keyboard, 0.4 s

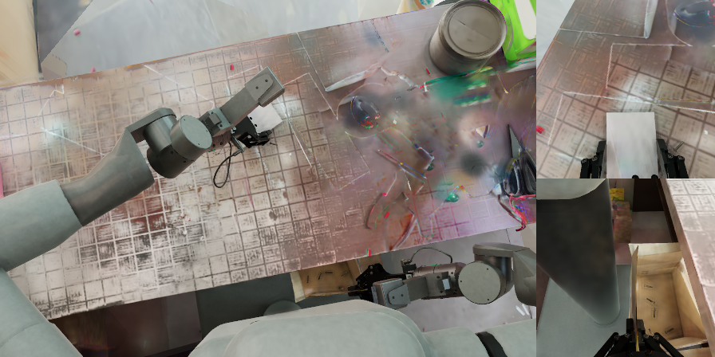R 165 1015 -43, -74 67 -11, -15 0 99, 2. L -25 945 281, 44 82 37, 58 6 -81, 59. Camera 961, 0 98 17, 100 0 0

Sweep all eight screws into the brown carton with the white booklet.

R> x2 L> d33 s48 e2 x41
